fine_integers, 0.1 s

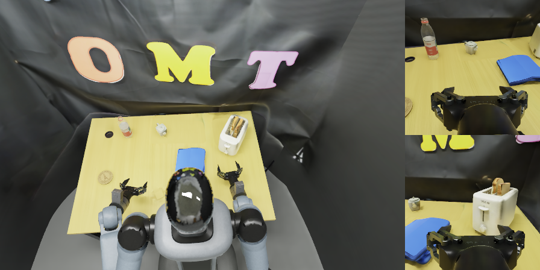R 414 -204 133, 95 15 -29, 15 -99 -1, 103. L 328 298 160, 79 -23 -57, -26 -97 3, 102. Camera -174 -22 1406, 53 -4 -85, -6 -100 0
41389,-20400,13333,-24439,-1726,-18071,10320,32790,29843,15959,26412,-3210,13703,10217

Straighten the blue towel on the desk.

41389,-20400,13333,-24439,-1726,-18071,10320,35420,25404,15299,27266,-3322,12319,9060
